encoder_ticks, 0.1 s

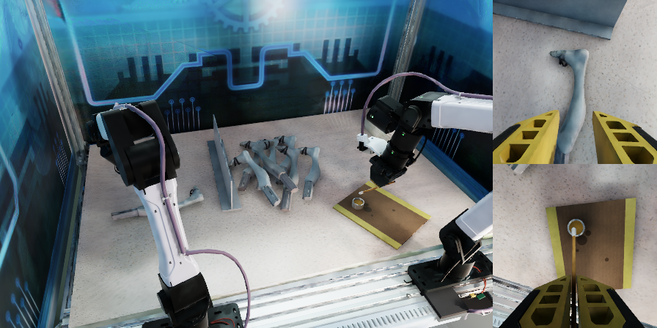R joints 23 71 54 -61 0 1, 218 -215 126, 19 8 -98, 39 -92 0, 3. L joints 18 110 83 -63 33 96, 368 332 104, 18 -51 -84, -97 -23 -6, 31. Camera -428 303 751, 77 -20 -60, -24 -97 1
2307,2859,2665,1353,2052,2058,3,2253,3296,2992,1336,2422,3135,31

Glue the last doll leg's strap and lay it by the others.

2307,2859,2665,1353,2052,2058,0,2288,3351,2998,1345,2480,3271,32
